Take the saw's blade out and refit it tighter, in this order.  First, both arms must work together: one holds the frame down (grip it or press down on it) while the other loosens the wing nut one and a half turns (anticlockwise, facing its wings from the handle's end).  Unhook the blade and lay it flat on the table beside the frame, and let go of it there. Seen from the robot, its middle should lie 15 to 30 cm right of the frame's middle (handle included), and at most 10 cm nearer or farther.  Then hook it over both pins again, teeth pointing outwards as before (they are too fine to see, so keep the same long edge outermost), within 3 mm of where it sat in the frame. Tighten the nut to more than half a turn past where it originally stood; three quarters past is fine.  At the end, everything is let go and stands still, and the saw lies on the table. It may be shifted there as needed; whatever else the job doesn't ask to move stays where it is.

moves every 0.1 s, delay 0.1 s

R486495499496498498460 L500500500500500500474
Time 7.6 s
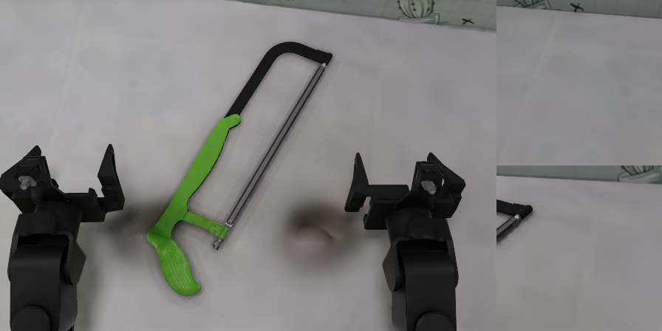C574 R551675302499536593600503500099e562674183 L440672305500533594600498501099e428674185

R473488498492496497460 L501502500500500500474
R468479501496495499460 L501502500500500500487
R466471501498493501460 L502501500
R466479495494492500476
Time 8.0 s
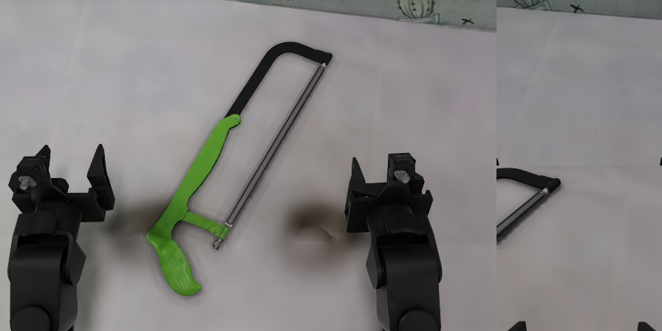C574 R543675301495549587600500506041e560675186 L440672306500533595600498501073e428674185

R470481496496493500491 L502501500
R467482495496492500500
R465484492494491499500
R469485493496492500500e500500514
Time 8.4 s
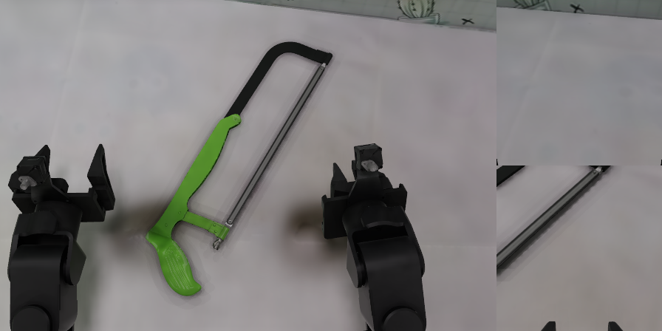C574 R532673298488560579599500516023e558675190 L440672306500533595600498501073e428674185

R468486492496491500500e500499514
R468490488494489498500
R473490490496491499500
R472491488496491499500
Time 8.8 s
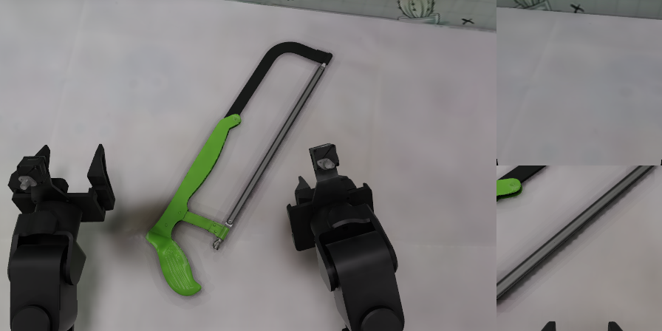C574 R520672293481570569596499528023e556675195 L439672306500533595600498501073e428674185

R467493485493490499500
R468492488495491500500e499498515
R468492488496490500500e502498516 L505501498499507501500
R470498483494488496500 L511501496499513501500
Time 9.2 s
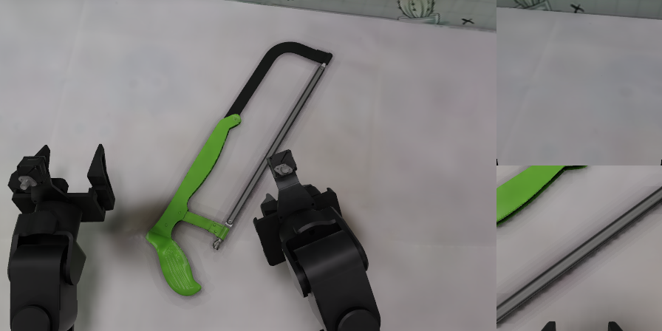C574 R508672287475577558592501539023e554675199 L440672305502533594600498499073e428674185

R478500486495490497500 L506501495499511502500
R476501485496489497500 L508502494499512502500
R472503482495488497500e503497515 L515504493499516501500
R472502484495489498500e504497516 L509504493499513502500
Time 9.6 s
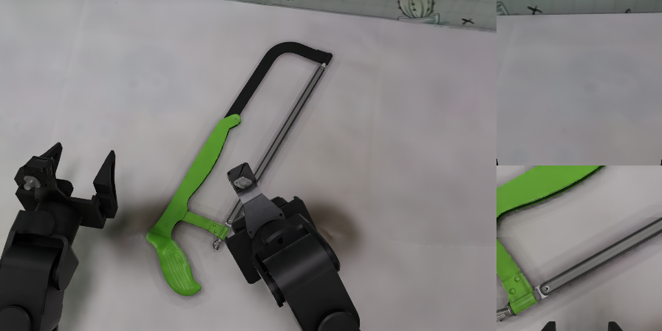C574 R499673280472584547585500552023e555674205 L445671304518533593598500481073e420672185

R486503494495487495500 L508507493498513503500
R501505501493485493500 L515508492497517502500
R515508508497482485500e570448586 L514509493498519503500
R513508508496483486500 L510508495498519503500
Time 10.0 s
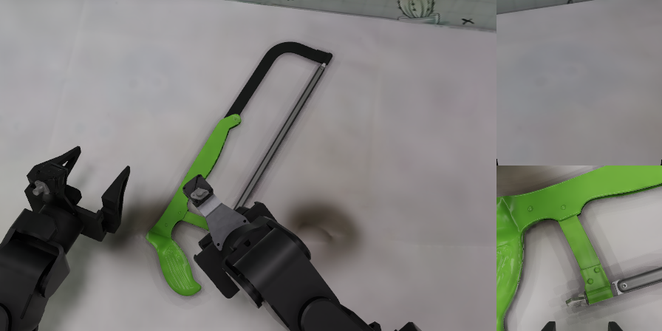C574 R492673276467589532573503569023e568665224 L451673301538536586591502459073e411669187

R498510498493483491500 L510506498498519503500
R501511500494484490500 L509504500499519503500
R509511506495486488500e513461540 L509506498499519503500
R510510508497486487500e509460539 L508508498499518503500
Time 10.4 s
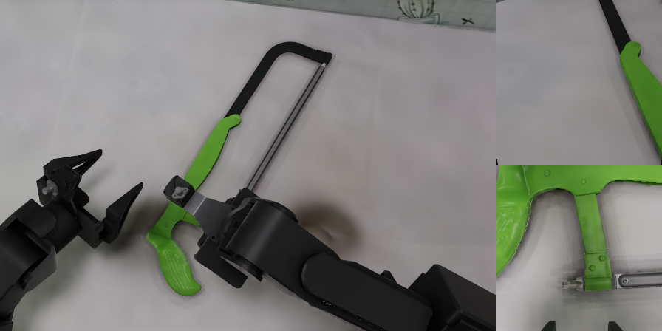C574 R491675275472595515554503584023e577651242 L456676298559539571576505435073e400663193

R508510506497485487500 L508507498498518502500
R505511504496485488500 L508507499498519503500
R505510504496486488500 L506507500499518503500
R504507505497486488500e491463531 L505507501498518503500
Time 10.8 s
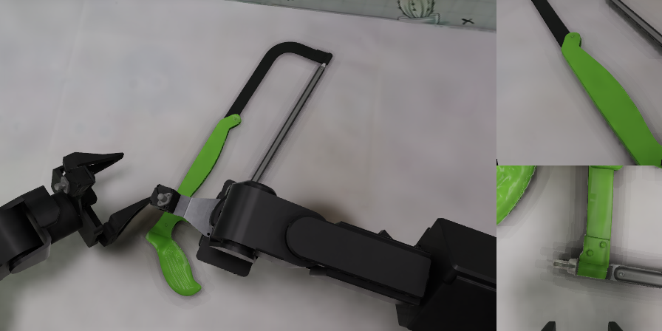C574 R493679275485599505533500595023e577638255 L461678296575542552554506416073e393658203

R503504506499485489500 L505508499498518503500
R500503505499484489500 L505506501498518502500
R497503501499475494500e484463525 L503507500498518503500
R498501504501465497500e486457525 L502508502498517504500
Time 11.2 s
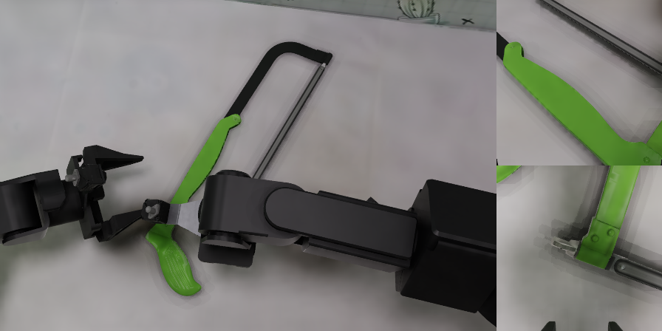C574 R494680275498600500507501600023e573625265 L465680294586544528528506404073e390652216

R504499507501464497500 L502507501498517504500
R502501506501464498500 L502507502499518503500
R499502503500463499500 L504505502498518502500
R498500505501464499500e478470514 L508503502498517502500e504474542
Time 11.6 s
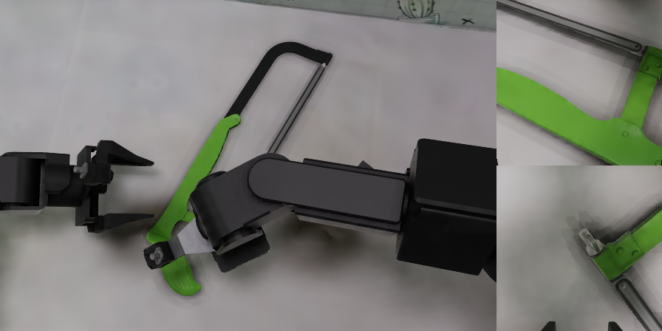C574 R494680275500600499451501587023e568612273 L465683292587549503501505400073e391646229

R491502507501474500500e475478511 L511502501499517501500e503469543
R488502507502484498500 L504504499499516504500
R485505502500490500500 L498503500498511504500
R487505499499492500500 L500503499498509502500
